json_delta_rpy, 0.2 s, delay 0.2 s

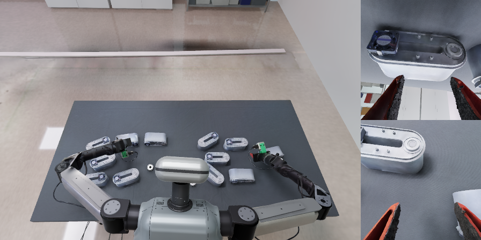R 466 -476 98, 64 17 -75, 27 -96 1, 58. L 497 385 98, 55 17 -82, -32 95 -1, 57. Camera -129 7 1303, 57 1 -82, 5 -100 2

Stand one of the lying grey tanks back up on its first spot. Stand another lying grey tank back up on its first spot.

{"right": {"position": {"x": -4.6, "y": -9.1, "z": -1.5}, "rotation": {"roll": -0.2, "pitch": 0.5, "yaw": 0.5}}, "left": {"position": {"x": -0.4, "y": -6.4, "z": -1.3}, "rotation": {"roll": 0.4, "pitch": -0.4, "yaw": -0.5}, "grip": 0.59}}
